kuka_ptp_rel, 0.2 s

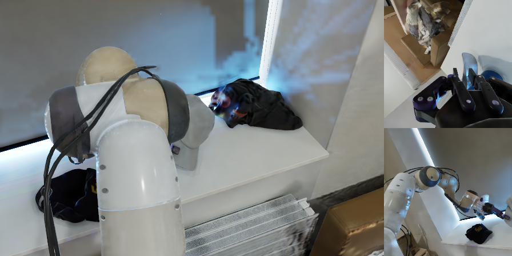R joints -4 43 11 -94 -61 97 84, 603 -142 114, -22 -81 -54, 64 30 -70, 28. Camera -185 1 907, 73 -19 -66, -25 -97 0

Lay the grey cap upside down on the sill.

PTP_REL {A1 0.17, A2 -0.02, A3 -0.22, A4 -0.06, A5 0.10, A6 0.10, A7 -0.16}
GRIP(0.0)
